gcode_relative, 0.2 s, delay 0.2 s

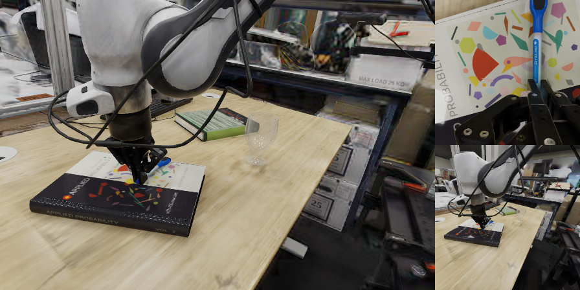R 652 186 42, 1 -21 -98, -100 -8 0, 9. Camera 329 557 349, 36 -83 -42, -89 -44 11

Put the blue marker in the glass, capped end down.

G91 G1 X-2.7 Y-3.4 Z25.4 A2.4 B0.8 C0.9 S0.3
